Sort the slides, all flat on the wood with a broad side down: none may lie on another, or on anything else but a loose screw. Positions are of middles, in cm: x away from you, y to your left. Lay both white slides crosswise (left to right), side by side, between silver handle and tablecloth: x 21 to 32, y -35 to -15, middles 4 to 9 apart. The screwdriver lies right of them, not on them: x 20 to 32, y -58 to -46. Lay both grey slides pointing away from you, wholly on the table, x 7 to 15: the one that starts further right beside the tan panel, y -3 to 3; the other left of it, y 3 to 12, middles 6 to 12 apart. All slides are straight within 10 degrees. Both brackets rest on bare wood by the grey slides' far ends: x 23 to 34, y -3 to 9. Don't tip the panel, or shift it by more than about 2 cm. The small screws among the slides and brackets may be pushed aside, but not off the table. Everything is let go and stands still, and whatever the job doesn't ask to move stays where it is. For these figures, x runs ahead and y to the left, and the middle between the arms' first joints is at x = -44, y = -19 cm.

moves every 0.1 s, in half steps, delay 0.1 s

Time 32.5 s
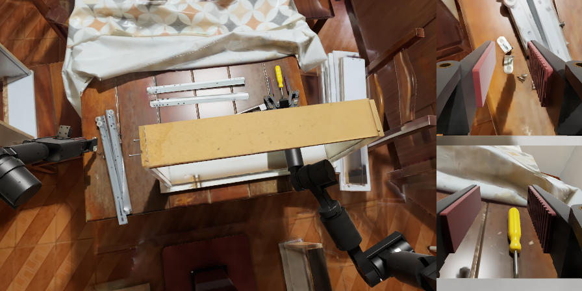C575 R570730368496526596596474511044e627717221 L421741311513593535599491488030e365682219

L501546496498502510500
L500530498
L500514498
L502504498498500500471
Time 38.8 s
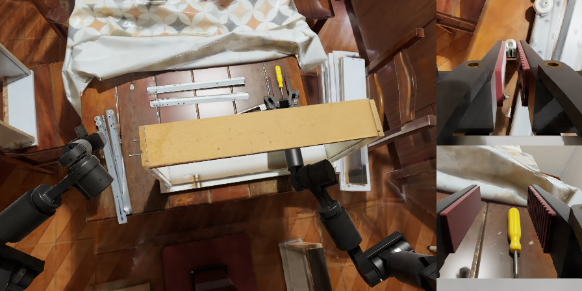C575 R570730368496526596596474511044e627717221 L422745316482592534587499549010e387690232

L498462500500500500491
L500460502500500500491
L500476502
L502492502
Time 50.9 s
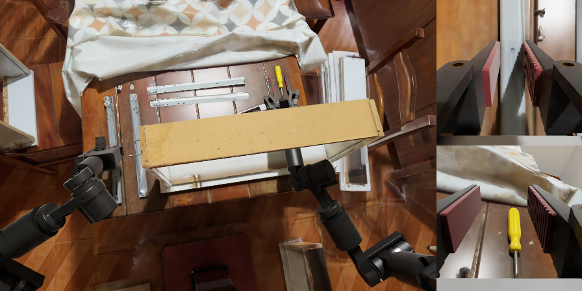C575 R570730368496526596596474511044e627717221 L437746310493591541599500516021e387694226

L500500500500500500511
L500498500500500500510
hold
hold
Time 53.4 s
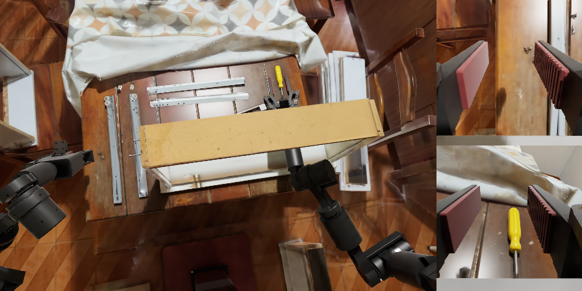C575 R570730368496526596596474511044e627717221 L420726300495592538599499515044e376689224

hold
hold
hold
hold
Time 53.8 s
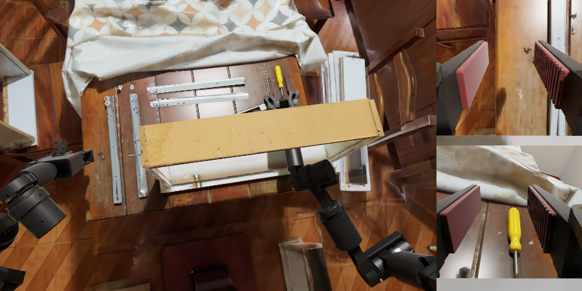C575 R570730368496526596596474511044e627717221 L420726300495592538599499515044e376689224

done
